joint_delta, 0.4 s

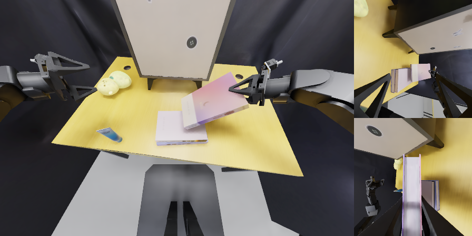R joints -31 63 35 -126 -130 -37 29, 486 -183 237, 44 72 -53, 2 -60 -80, 29. L joints -2 -66 6 109 134 16 -46, 506 326 273, 56 -75 -33, -1 -41 91, 99. Torso joints 88. Base. Camera 221 24 503, 50 0 -87, 0 -100 0

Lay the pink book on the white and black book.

R637406437484525534459471
